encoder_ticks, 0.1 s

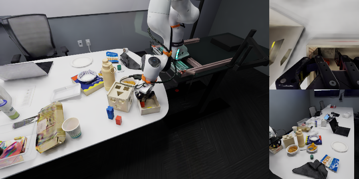R joints 33 43 3 -121 -36 161 -10, 422 320 31, 8 -14 -99, -98 18 -11, 30. Camera 710 888 732, -27 -68 -68, -93 36 0
2428,2537,2082,669,1634,3877,1937,30

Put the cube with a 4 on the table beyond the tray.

2430,2531,2083,663,1635,3877,1939,0
